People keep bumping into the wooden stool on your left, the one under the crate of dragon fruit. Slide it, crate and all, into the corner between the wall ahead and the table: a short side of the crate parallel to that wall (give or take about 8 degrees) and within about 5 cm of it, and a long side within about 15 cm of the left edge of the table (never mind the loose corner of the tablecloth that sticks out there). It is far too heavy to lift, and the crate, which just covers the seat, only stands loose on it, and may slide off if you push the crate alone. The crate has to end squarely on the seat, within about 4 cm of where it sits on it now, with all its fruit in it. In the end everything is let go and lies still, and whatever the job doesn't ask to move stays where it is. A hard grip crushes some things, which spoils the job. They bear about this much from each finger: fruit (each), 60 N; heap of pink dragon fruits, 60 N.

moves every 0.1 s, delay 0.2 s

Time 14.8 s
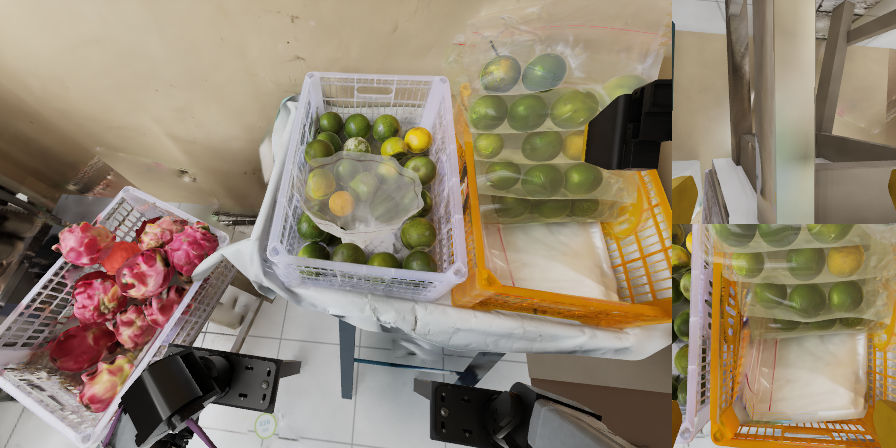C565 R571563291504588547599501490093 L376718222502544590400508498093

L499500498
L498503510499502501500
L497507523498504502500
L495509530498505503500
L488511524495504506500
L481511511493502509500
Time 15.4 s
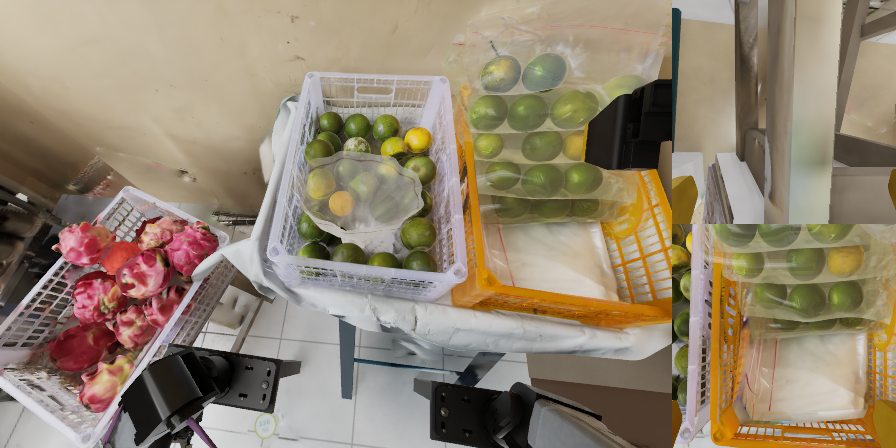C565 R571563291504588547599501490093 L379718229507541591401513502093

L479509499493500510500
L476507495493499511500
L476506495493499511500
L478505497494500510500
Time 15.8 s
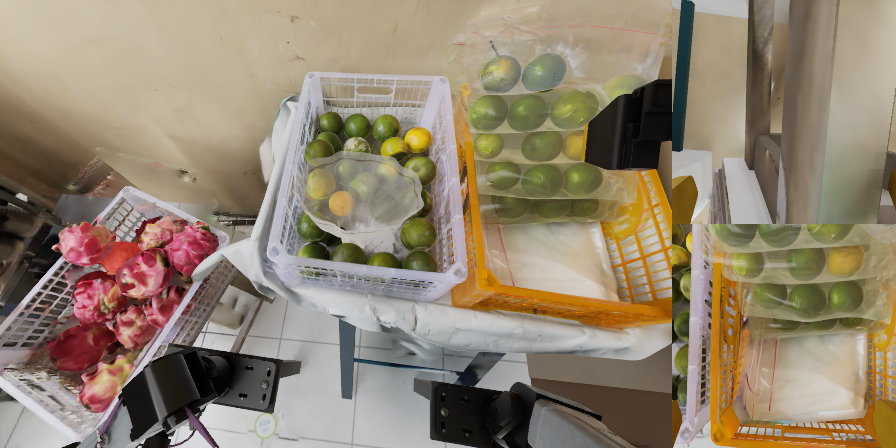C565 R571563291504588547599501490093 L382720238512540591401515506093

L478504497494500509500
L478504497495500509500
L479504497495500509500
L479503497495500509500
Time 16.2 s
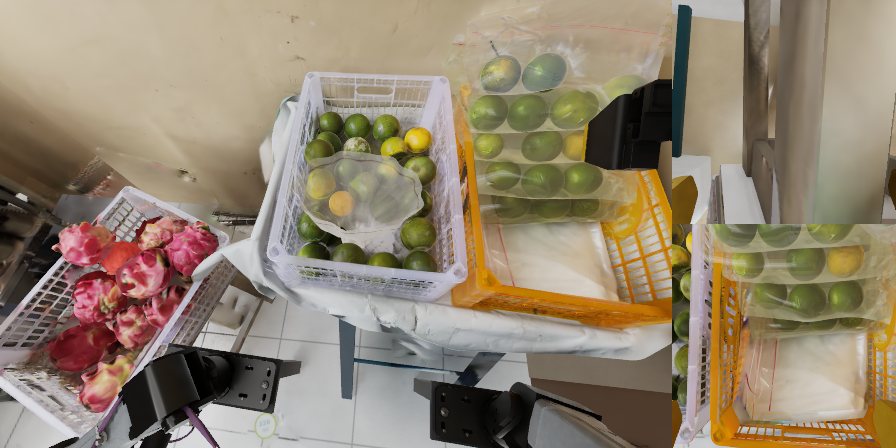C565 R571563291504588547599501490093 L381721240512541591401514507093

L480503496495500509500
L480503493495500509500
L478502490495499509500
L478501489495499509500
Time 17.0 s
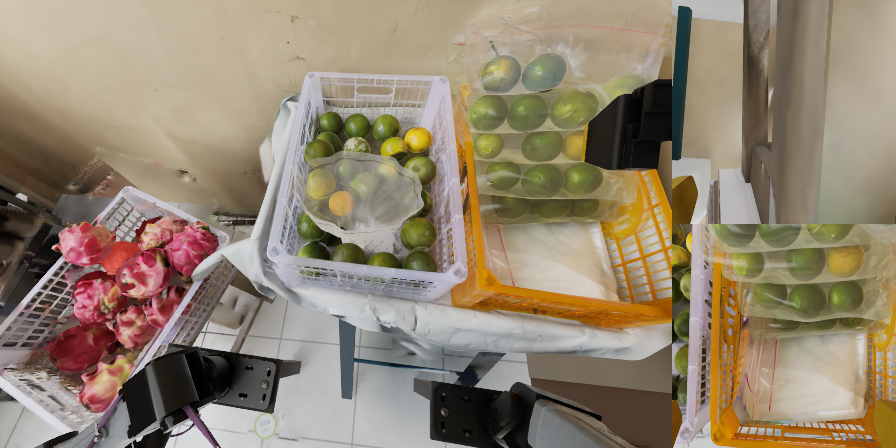C565 R571563291504588547599501490093 L380722242512542590401513507093

L492502496498500504500
L497501498
hold
hold
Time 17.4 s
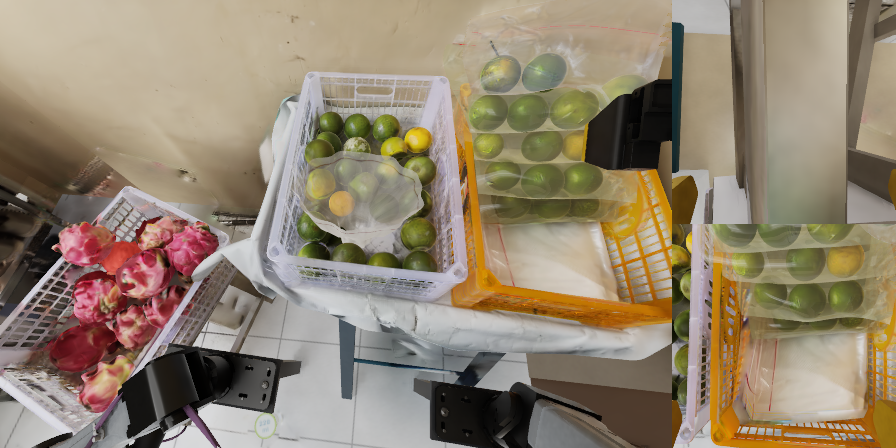C565 R571563291504588547599501490093 L376722240509545589400507507093

hold
hold
hold
hold
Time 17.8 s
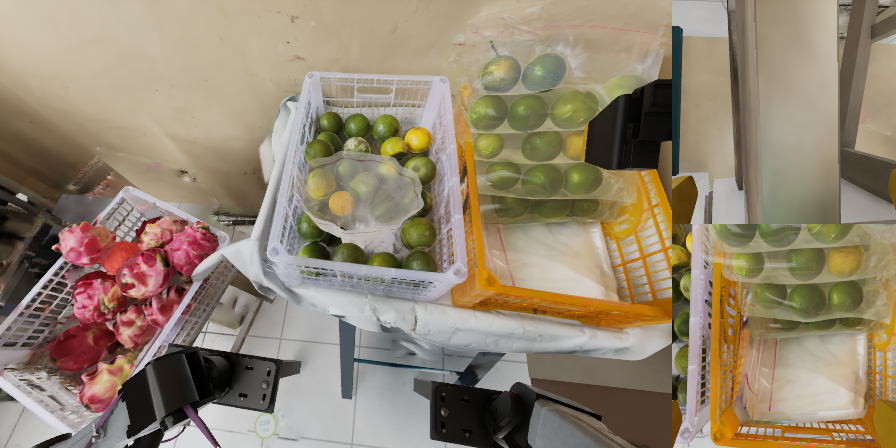C565 R571563291504588547599501490093 L376722240509546588400506507093

L501500501500500499460
L502500501501500499460
L501500501500500500460
L501500501500500500460
L502500501500500499460
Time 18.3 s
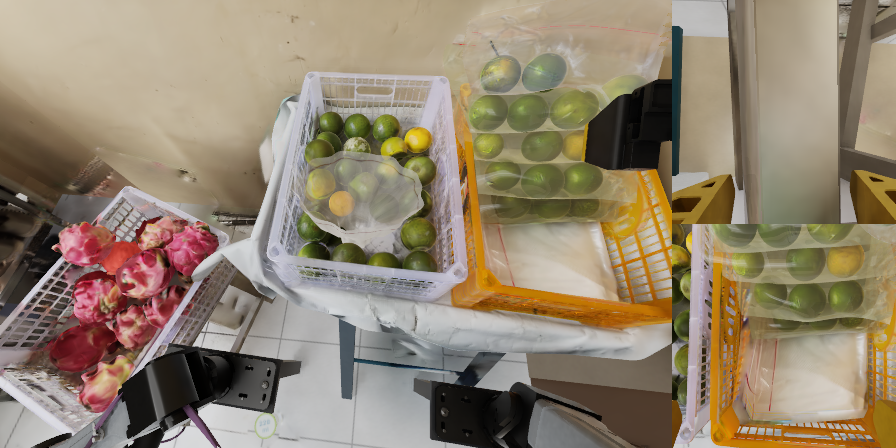C565 R571563291504588547599501490093 L376722240509546588400506507050

L502500500500500499460
L502500500500500499460
L503500501500500499460
L502500500
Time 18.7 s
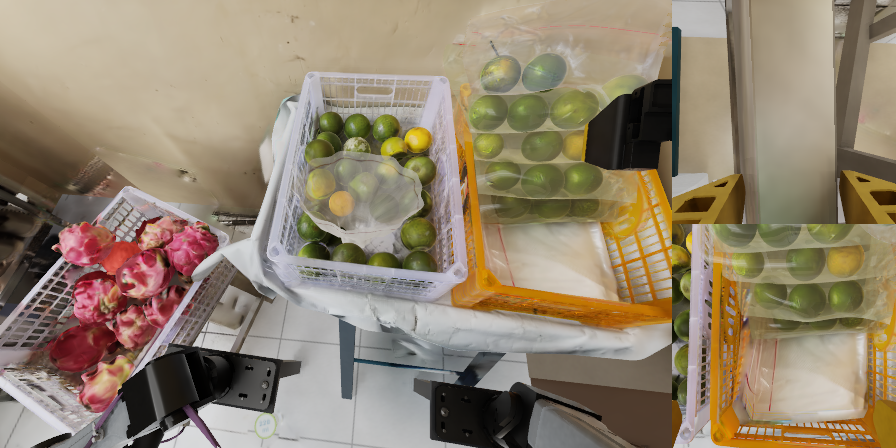C565 R571563291504588547599501490093 L375722240508546588400506507044

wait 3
L501498502502500501490
L502496505503499502490
L503494509505499503490
L503493512507499505490
L503491516509498506490
L504489519510498507490
L505489524512497508490
L506488530514497509490
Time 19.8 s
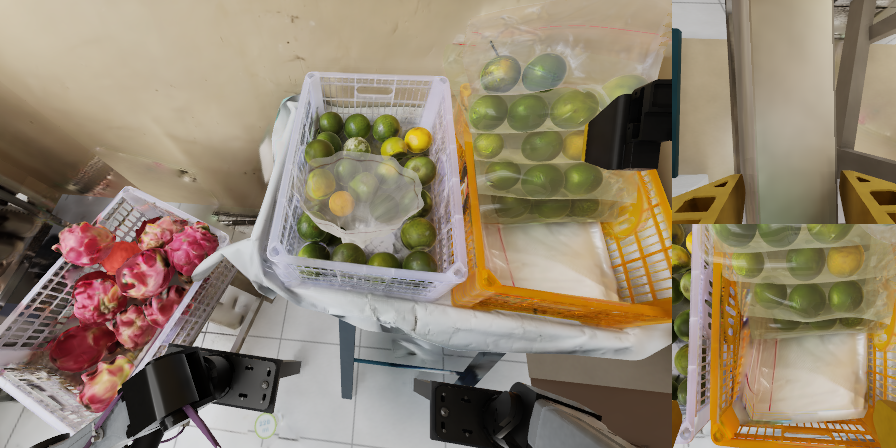C565 R571563291504588547599501490093 L375722240508547588400505507044

L507488536516497511490
L507488542517496512490
L509488545518496511490
L511488548518496511490
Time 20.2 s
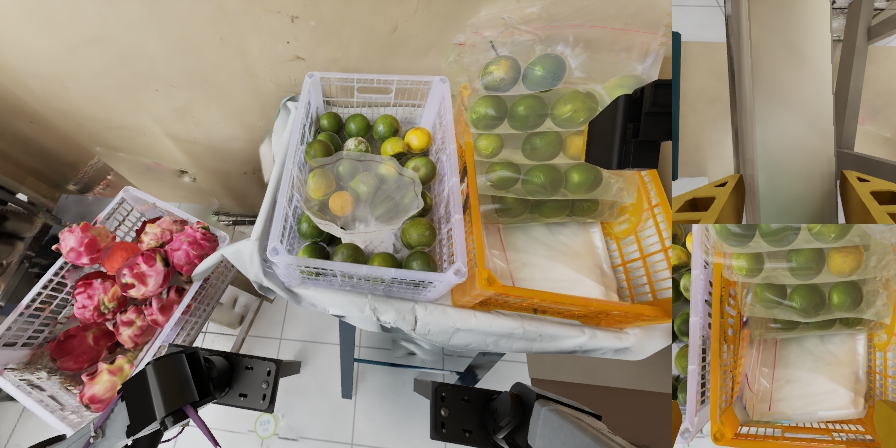C565 R571563291504588547599501490093 L375722240508548588400504506044

L513489550519496511490
L514489552519496511490
L516489554520496511490
L517489555520496511490
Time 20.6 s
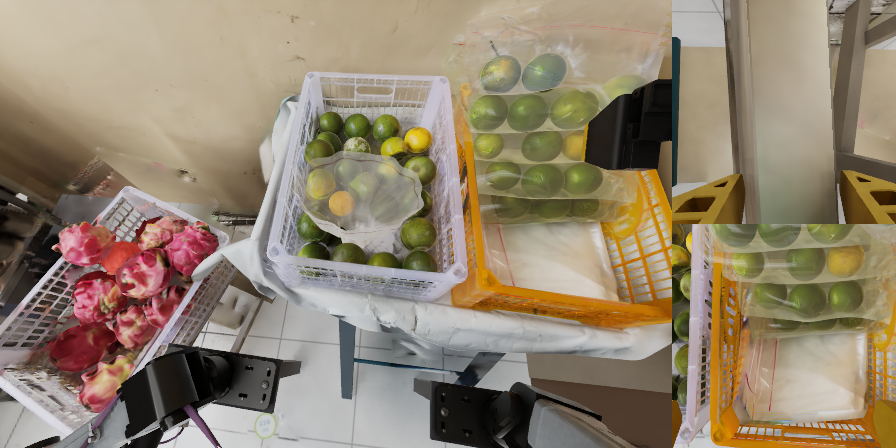C565 R571563291504588547599501490093 L375722240507550586400503506044

L519489556521496511490
L521489556522496511490
L522488557522496511490
L524488558523496511490
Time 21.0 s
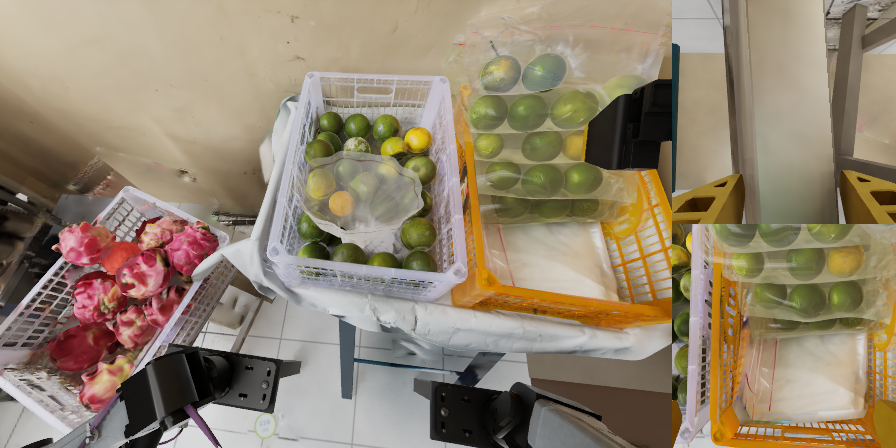C565 R571563291504588547599501490093 L375722240506552585400502505044

L526488559523496511490
L527488559524496511490
L529487560524496511490
L531487560524496511490
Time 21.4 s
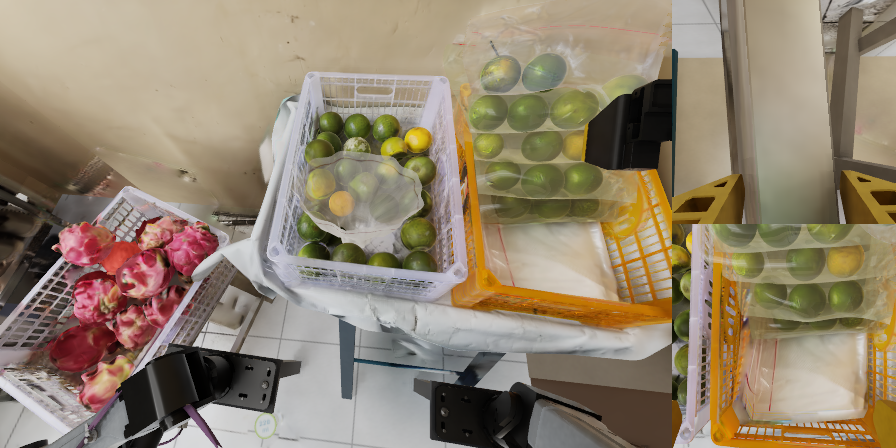C565 R571563291504588547599501490093 L375722240504554584400500505044

L532487560525496511490
L534486560525496510490
L536486561526496510490
L536485560526496509490
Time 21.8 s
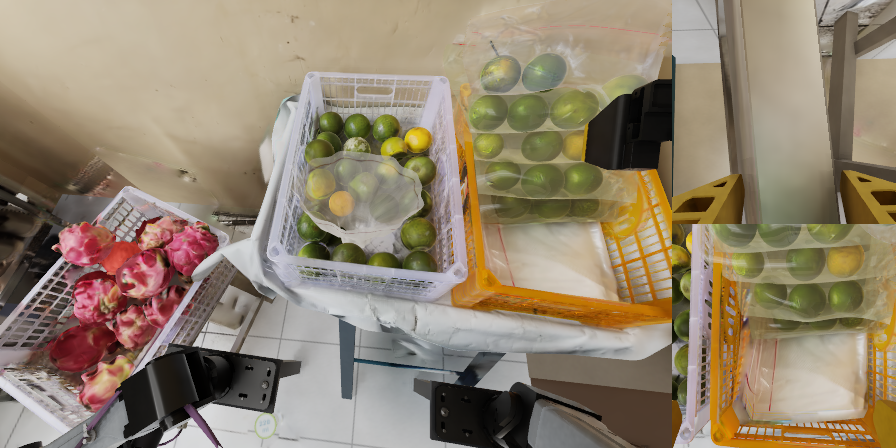C565 R571563291504588547599501490093 L375722240502556583400498504044

L536485558527496509490
L538485559527496509490
L538484559527497509490
L538484558527497509490
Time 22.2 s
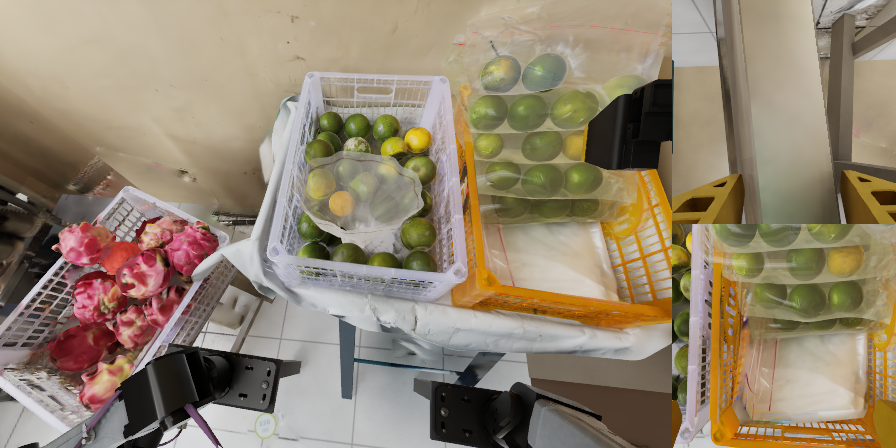C565 R571563291504588547599501490093 L375722240501557582400497504044

L538484558527497508490
L539484559527496508490
L539484559527496508490
L539484559527496508490
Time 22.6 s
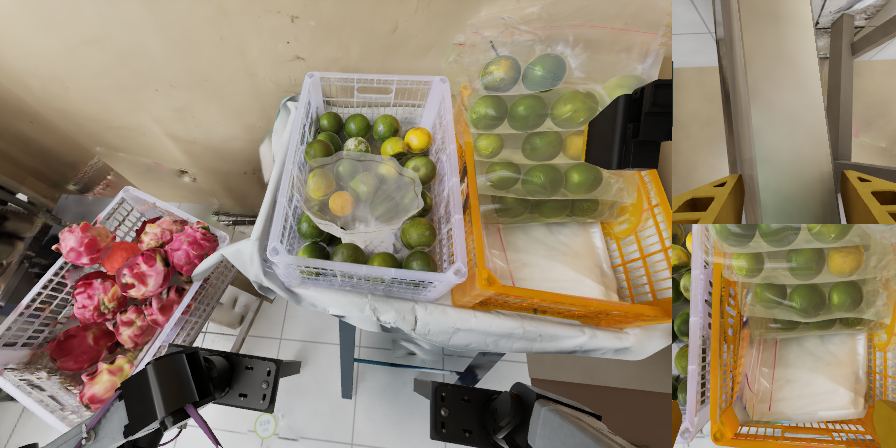C565 R571563291504588547599501490093 L375722240501557582400497503044

L539484558527497508490
L539484558527497508490
L539484558527497507490
L539484558527497507490
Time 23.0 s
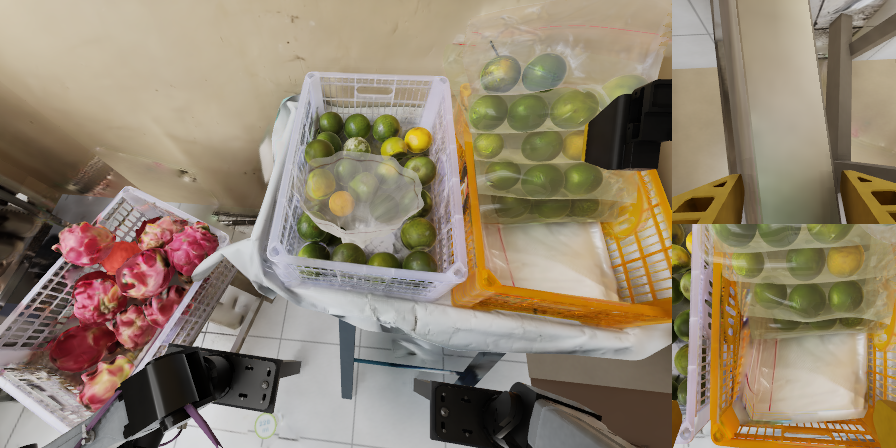C565 R571563291504588547599501490093 L375722240500557582400495503045

L539484558527497507490
L539483558527497507490
L540483558527497507490
L540483558527497507490
L539484558527497507490
L539483558527497507490
L540483558527497507490
L500500500500500500490
hold
L501500502
L501500502
L502501503502505499518
L503503504502509497518
L506503507503513494516
L512506510503516493500
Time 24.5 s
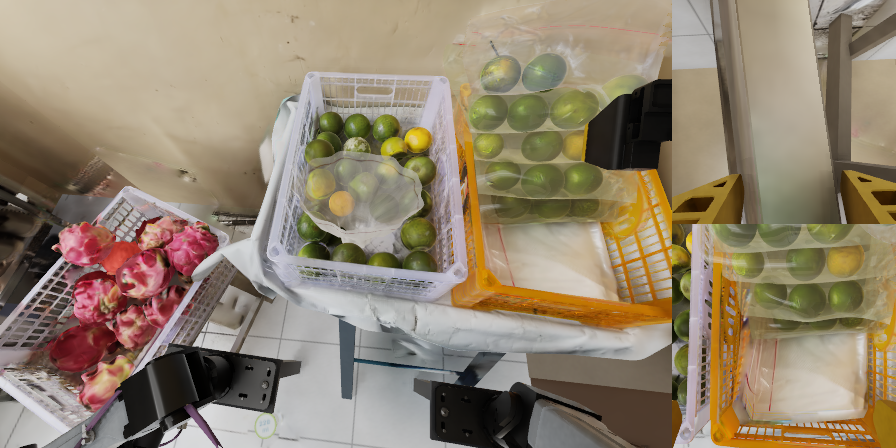C565 R571563291504588547599501490093 L375722240501557582400496504052

L520507515505517491500
L521507515505517492500
L522507516505517491500
L523507517505517491500
